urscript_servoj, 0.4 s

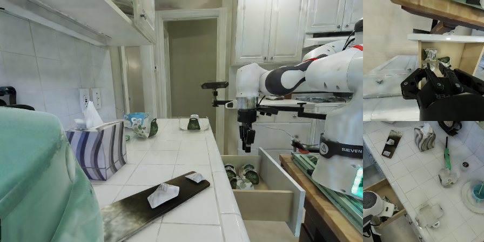R joints -150 69 86 -163 -82 112 8, 237 -179 171, -1 10 -99, -4 99 10, 37. Camera 428 550 450, 11 -97 -21, -99 -11 -2
servoj([-2.6102, 1.2084, 1.5084, -2.8500, -1.4224, 1.9493, 0.1339])
rq_move(149)

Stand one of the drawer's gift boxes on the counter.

servoj([-2.5892, 1.2074, 1.2871, -2.8389, -1.6114, 2.0334, 0.1385])
rq_move(151)
